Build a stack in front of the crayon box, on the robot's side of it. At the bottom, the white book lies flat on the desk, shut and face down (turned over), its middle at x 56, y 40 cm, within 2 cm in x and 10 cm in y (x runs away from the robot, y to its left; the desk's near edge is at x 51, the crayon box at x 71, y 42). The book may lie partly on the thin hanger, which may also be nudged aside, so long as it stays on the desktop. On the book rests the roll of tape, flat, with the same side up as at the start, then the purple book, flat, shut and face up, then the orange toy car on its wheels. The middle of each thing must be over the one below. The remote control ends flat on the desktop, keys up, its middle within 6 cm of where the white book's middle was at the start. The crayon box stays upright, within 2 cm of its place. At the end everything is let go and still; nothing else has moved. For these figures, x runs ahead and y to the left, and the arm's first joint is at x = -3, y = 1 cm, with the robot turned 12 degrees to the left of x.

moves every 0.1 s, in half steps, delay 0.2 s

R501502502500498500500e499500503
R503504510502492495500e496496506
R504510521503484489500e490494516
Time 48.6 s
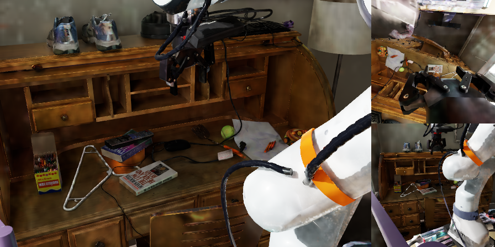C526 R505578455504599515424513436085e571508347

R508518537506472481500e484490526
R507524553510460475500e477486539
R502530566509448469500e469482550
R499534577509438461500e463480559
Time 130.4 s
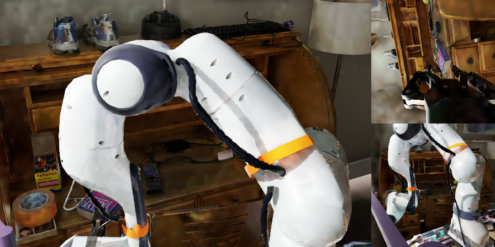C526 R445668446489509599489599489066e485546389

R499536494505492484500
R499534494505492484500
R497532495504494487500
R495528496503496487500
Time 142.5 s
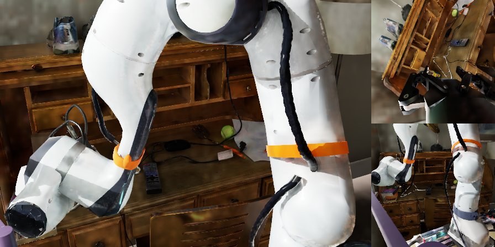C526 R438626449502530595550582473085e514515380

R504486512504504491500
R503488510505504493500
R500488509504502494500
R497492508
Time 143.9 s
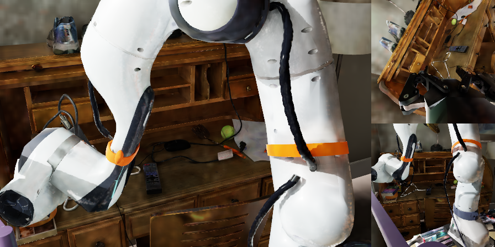C526 R438624451506529596554580473085e514515380

R549534574481530494500e488514538
R566548603474540493500e488518556
R581562623464548496500e487524572
R595574638457554500500e493530587
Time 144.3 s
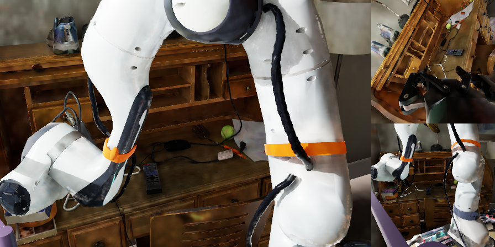C526 R444626458518533593552577463085e513516384

R608582649451558505500e497536600
R621588656447562511500e507540611
R631590662447566520500e519546621
R640588668448566529500e534552627
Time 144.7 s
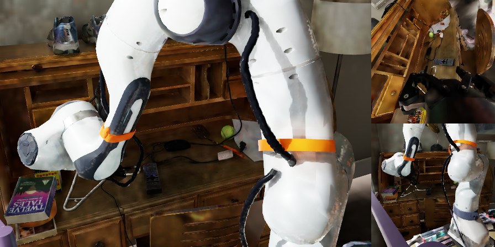C526 R465638481547553570534562430085e514520398

R649584676450566539500e550556632
R659578683457566547500e568560632
R674568690467564553500e585564627
R692560694476562559500e602566621
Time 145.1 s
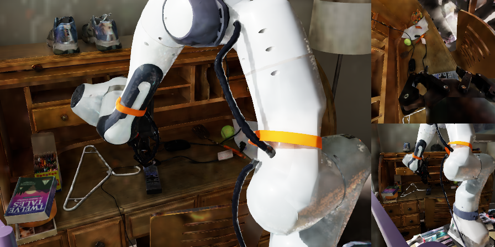C526 R487648502557574537500545410085e520525414

R710548695489560562500e617568609
R645532639497540542500e582552572
R660522636503538541500e588554563
R678516631511540544500e597556554
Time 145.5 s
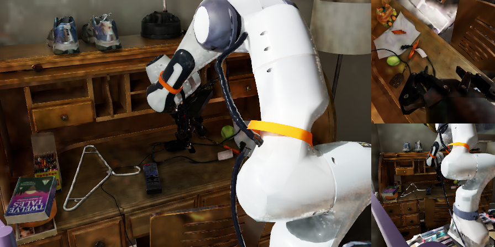C526 R524656533537593506455524414085e538534432

R723506642517546547500e618560550
R683502611517534534500e593546536
R712498602522534529500e600548528
R720496592527534527500e600550520
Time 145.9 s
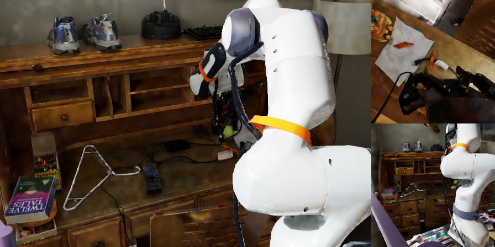C526 R549657548519598504435515426085e552540438

R742488585532538527500e606552513
R761484571532536524500e609552507
R752482553531534518500e601550500
R715484538529528512500e582544498
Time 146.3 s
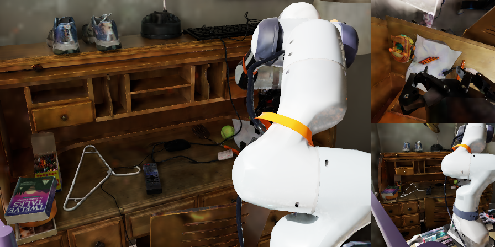C526 R591655560504599515418511445085e571546441

R659488529523520506500e557536498
R593494524517512503500e532528501
R539498523511506499500e511518503
R507500523507502496500
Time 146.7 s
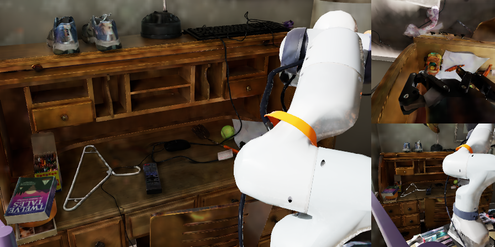C526 R622653562500597526410511458085e583551439

R495500521505500497500
R497500517504500495500
R502500513
R504500512
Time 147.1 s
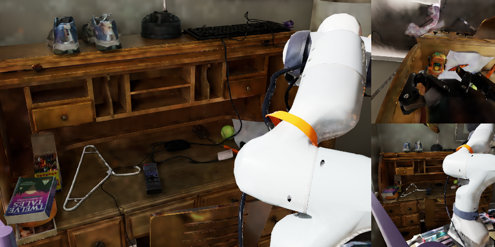C526 R623653563499596527410511459085e584552439

R504502507
R505502504
R505502502
R504500500
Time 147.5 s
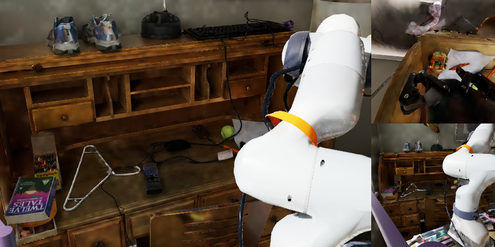C526 R622653565500596529410513459085e584553440

hold
hold
hold
hold
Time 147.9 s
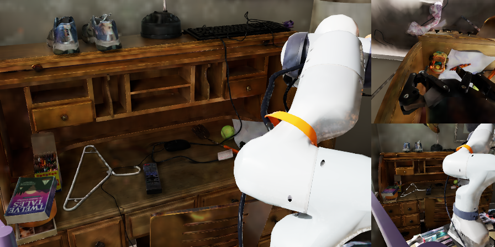C526 R623653565501596529410514459085e584553440

hold
R498502496500510500500
R496504497500520500500
R495506496500528500500
R492508493500532500500
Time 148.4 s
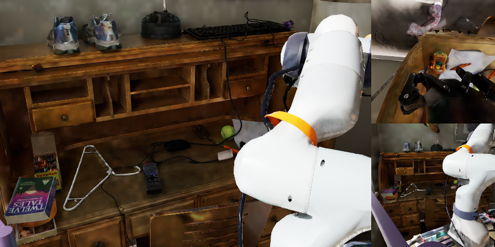C526 R623653565502596529408514463085e583553440

R493508490500522500500
R495506489498512501500
R499528494
R504550500
